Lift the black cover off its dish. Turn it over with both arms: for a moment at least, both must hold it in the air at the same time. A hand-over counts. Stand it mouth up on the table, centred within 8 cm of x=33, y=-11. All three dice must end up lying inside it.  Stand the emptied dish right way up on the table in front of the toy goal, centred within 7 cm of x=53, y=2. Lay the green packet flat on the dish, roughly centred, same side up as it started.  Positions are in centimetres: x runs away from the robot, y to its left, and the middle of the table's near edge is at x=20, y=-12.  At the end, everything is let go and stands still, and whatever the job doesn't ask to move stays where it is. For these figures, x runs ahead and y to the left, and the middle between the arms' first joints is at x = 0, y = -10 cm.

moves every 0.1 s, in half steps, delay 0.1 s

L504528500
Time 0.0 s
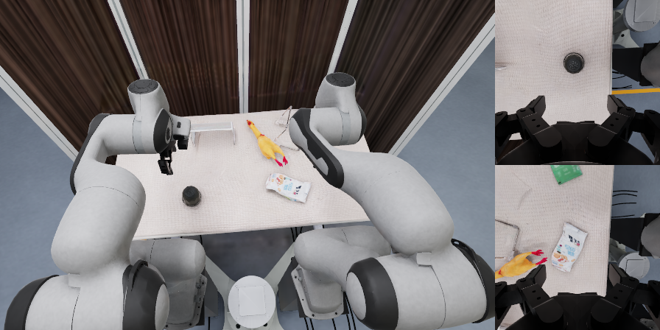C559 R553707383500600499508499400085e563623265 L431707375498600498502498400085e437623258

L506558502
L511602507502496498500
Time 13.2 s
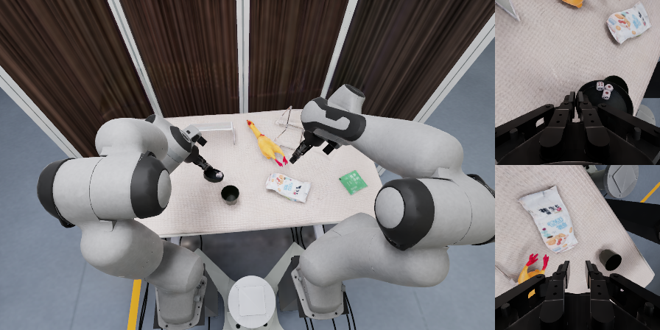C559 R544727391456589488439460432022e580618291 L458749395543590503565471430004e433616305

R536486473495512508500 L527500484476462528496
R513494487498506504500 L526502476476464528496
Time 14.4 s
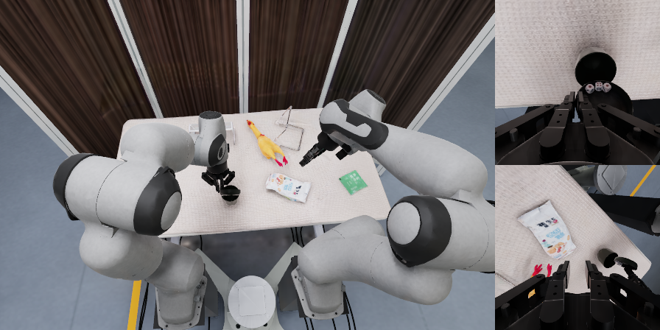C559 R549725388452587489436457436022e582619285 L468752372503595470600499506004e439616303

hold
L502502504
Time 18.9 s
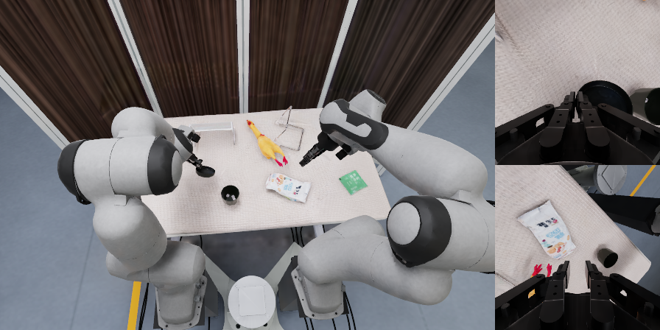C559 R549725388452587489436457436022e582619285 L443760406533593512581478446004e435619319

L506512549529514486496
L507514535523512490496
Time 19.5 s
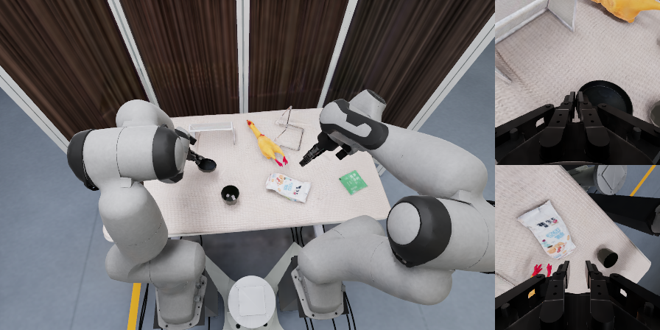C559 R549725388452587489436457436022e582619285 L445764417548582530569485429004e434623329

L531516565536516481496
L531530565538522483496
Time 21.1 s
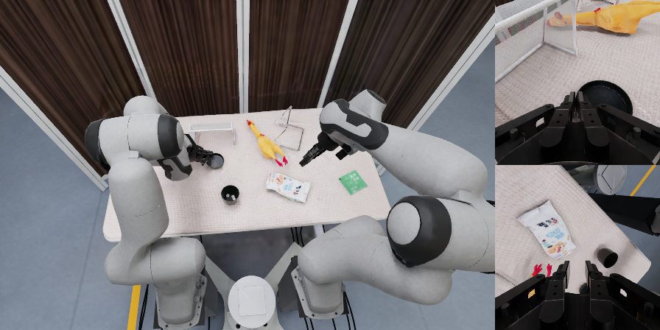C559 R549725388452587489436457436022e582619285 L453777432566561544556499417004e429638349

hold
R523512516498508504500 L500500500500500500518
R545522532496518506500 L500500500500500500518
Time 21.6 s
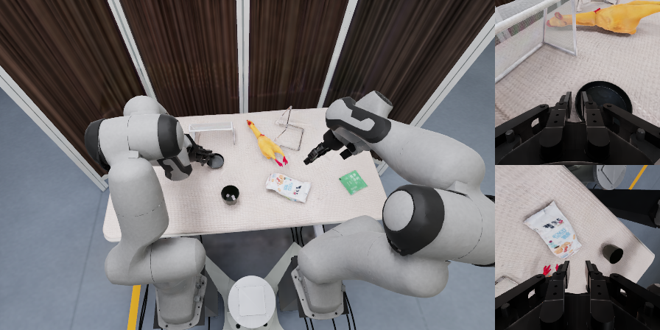C559 R555728392448585492432453444022e580618291 L453777432566561544556499417019e429637349

R605554561491540517500 L520426472492498499478
R604554555493536515500 L554436450484498499478
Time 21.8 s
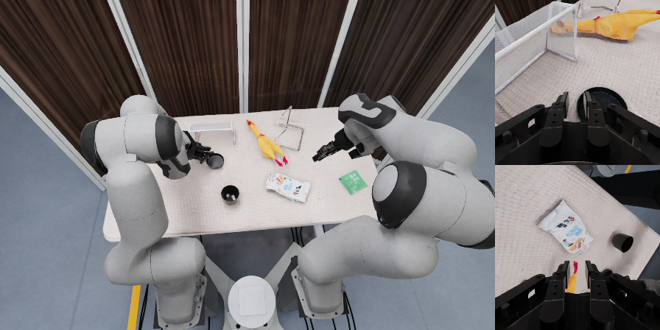C559 R569734399441581499426446460022e576617305 L453768431566561544556498417021e430632343

R607554541491536517500 L594458434476498500479
R612554528491540517500 L604460435474496498487
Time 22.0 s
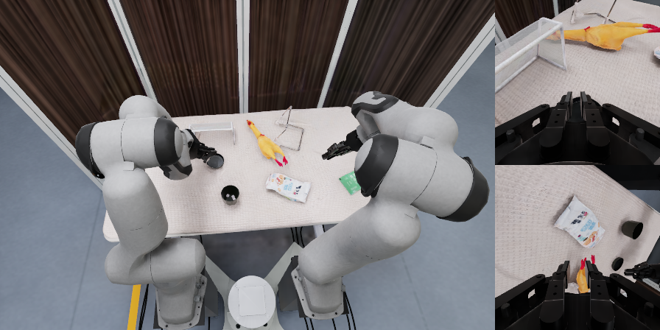C559 R579740403437577505425440472022e569618320 L463763424566564539557491418004e433627336

R617556512491542517500 L604464435472494498500
R616556504493542517500 L604468435472496498500
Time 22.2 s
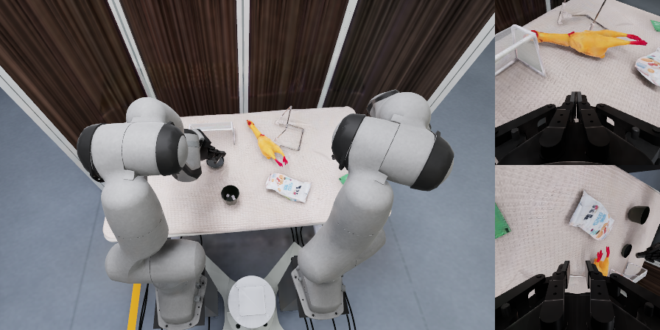C559 R589744405434575510425436483022e565621332 L471760420567566535558484420001e436625332

R614552486493538517500 L609476443472496498500
R612552475491536515500 L615480448472494498500
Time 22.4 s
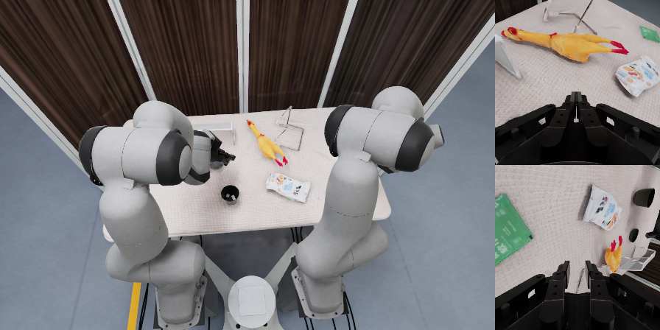C559 R601750404432571518428431497022e566627344 L483757413567568529558475423001e440623327

R608550463491538517500 L616490454472494498499
R606548457491542517500 L618494458470494497499
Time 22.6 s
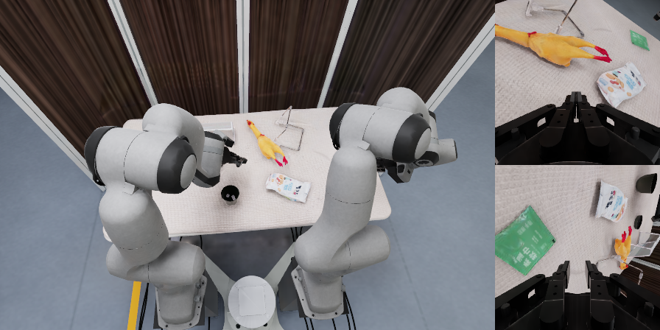C559 R612756400431568525432427510022e572634352 L495756408568570523559467427001e443622325

R592544454491536515500 L619498468470494497499
R578536460493528511500 L621502472472496498499
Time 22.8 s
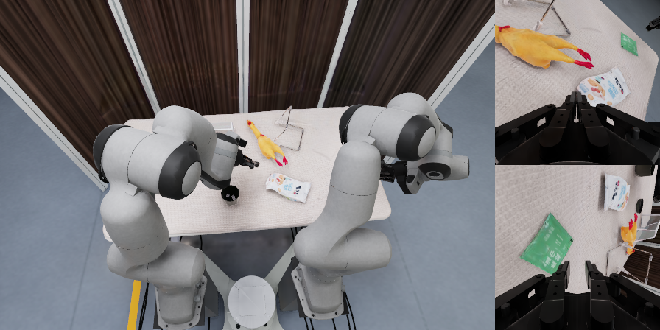C559 R626762393432564536441423524022e581641356 L511755402569571515560456433001e447622325

R548522478495518508500 L624502476472496498499
R536516483496512506500 L624502480470494497499
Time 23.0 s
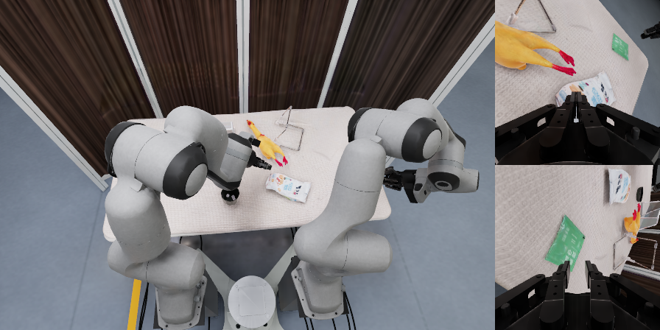C559 R631765391432562540446421530022e586644357 L524755399570571509560448439001e451624327

R513506491498506504500 L623502488472494498499
R506502499 L625504493472494498499
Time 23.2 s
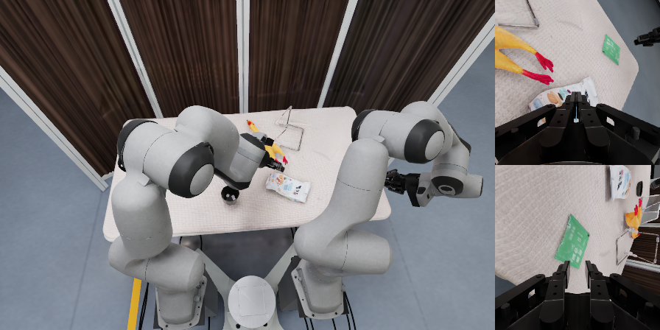C559 R633765390432561541448421532022e588645358 L534755398571571504560443445001e453626330

L624512500474494498499
L626518507476496498499
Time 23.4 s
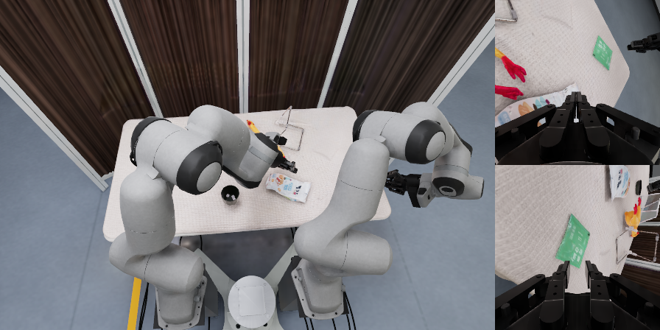C559 R633765390432561541448420532022e589646358 L547755397572570498561437452001e458630334

L625526513474496498499
L625530515472494498499
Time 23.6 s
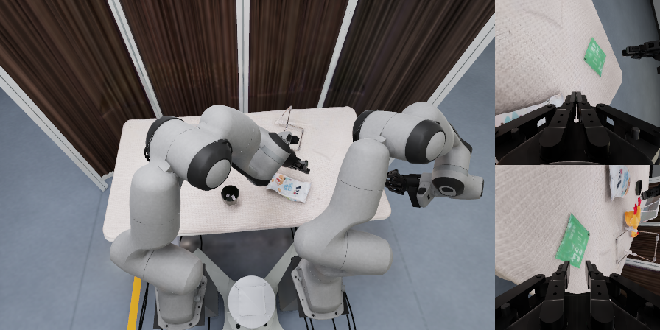C559 R633765390432561541448420532022e589646358 L564758397573568491560430461001e464637341

L623532518472496498499
L621536522472496498499
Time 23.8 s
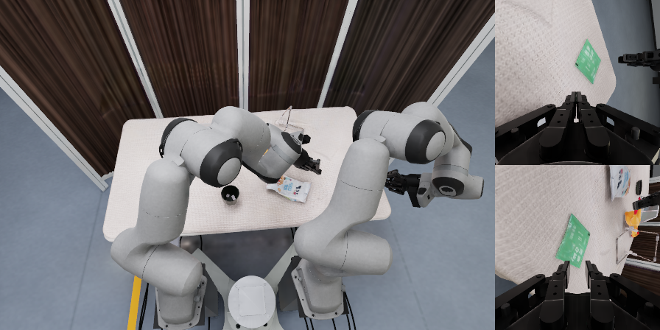C559 R633766390432561541448421532022e589646358 L576761398574566486560426470001e470645345

L605532521476496498499
L588528522482496498499
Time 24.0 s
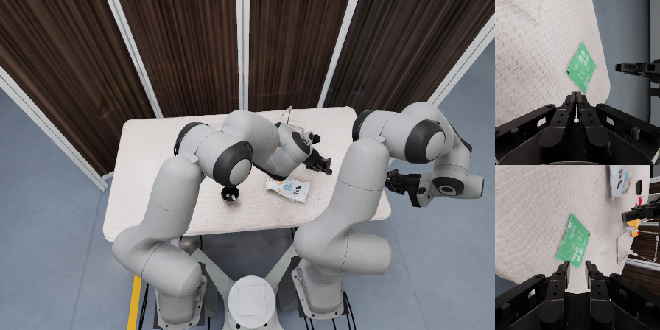C559 R633765390432561541448421532022e589646358 L588765401575563481559423478001e476654349

L559518513488498499499
L541512510492500499499
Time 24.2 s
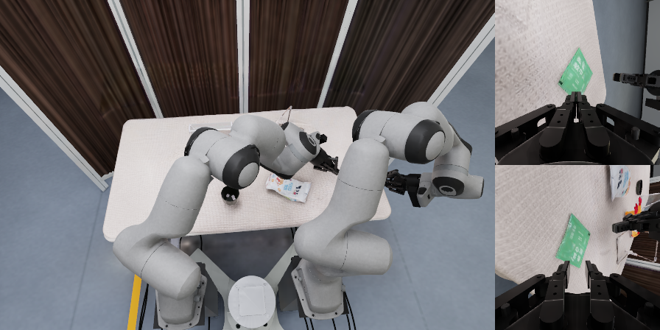C559 R633765390432561541448421532022e589646358 L593767402576562479559422481001e479659351

L516504503
L504500500
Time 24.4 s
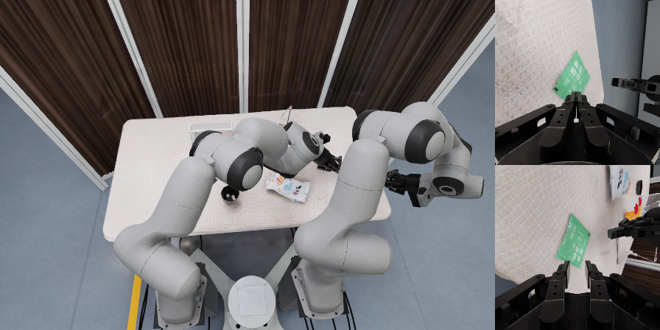C559 R633765390432561541448421532022e589646358 L597768403576561478559421484001e481663351

hold
hold
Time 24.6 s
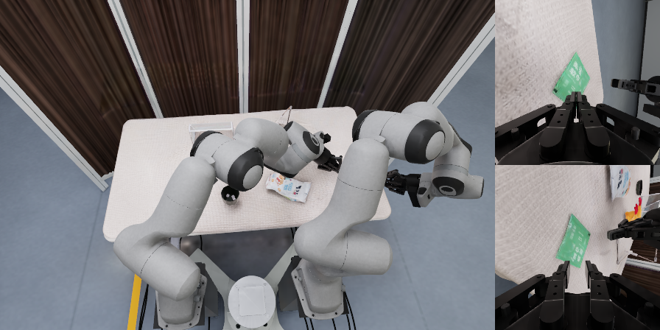C559 R633765390432561541448421532022e589646358 L597768403576561478559421484001e481663351

hold
hold
hold
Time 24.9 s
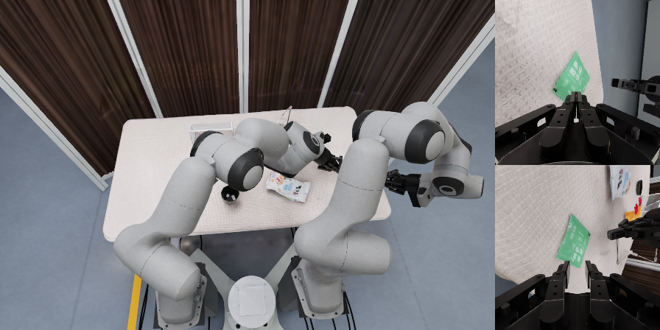C559 R633766390432561541448421532022e589646358 L597768402576561478559421483001e481663351

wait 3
R496524504 L506526499
R492546505 L512552497
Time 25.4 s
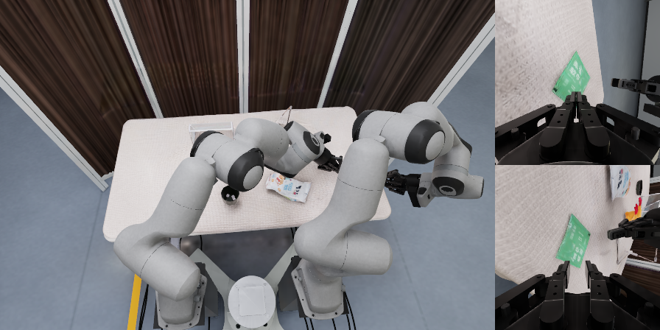C559 R633766390432561541448421532022e589646358 L597768402576561477559421484001e481664351

R492554505500502500500 L516562499502502500499
R498542504 L516548503
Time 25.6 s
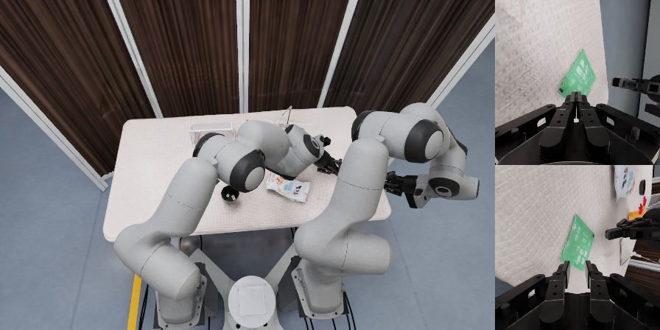C559 R632771390432562541448421533022e589648360 L598774401575562477559421483001e482667352

R506518504 L509520507
R504514504 L504514504
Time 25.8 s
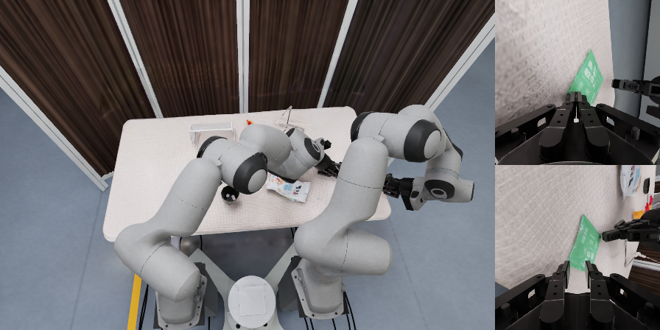C559 R631774390433562541448421533022e590650361 L599778401575562477559421483001e484671353

R502516502 L502516502
R502518502 L502518502
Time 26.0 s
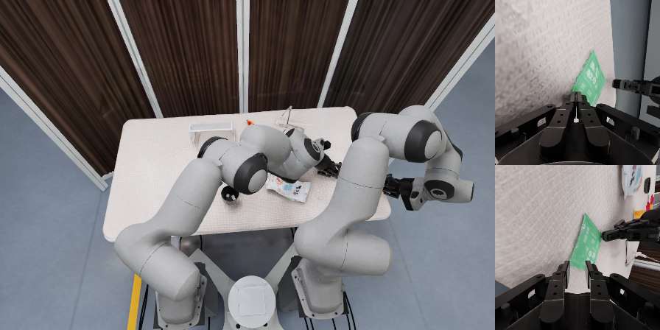C559 R632775390433562541448421533022e590651361 L599779402575562477559421483001e484671353

R504510502 L502514502
R504504504 L500512502
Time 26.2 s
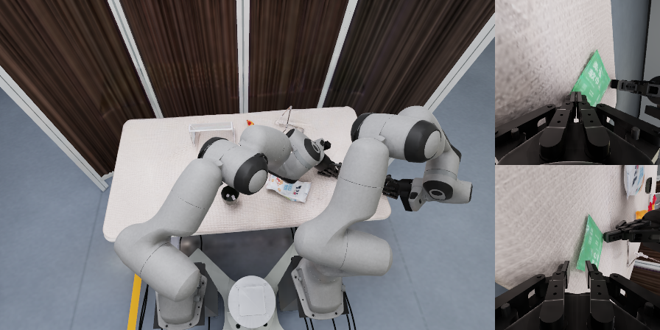C559 R632777390433562541448421533022e591652362 L599779402575562477559421483001e484672353

L500512502
L500512500
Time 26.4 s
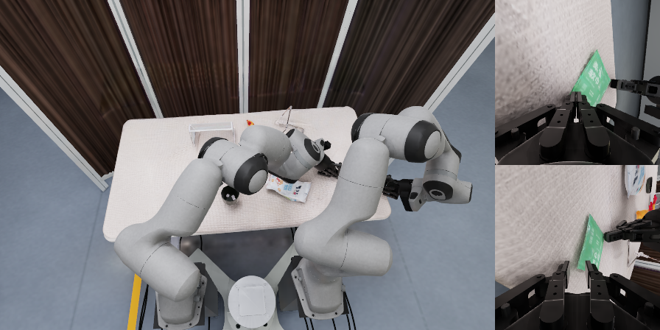C559 R632777390433562541448421533022e591652362 L599780402575562477559421483001e484672353

L500512500
L500512502
L500512502
L500512500
L500512502
